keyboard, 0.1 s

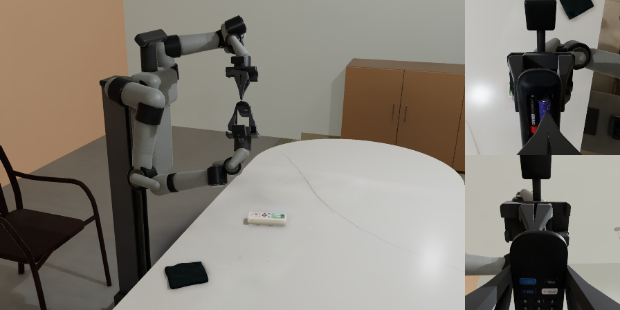R 35 428 1602, 2 -88 48, 99 -6 -15, 42. L 29 389 1624, -4 84 -55, -99 6 15, 0. Camera 822, 0 34 94, 100 0 0

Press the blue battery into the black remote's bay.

R> x14
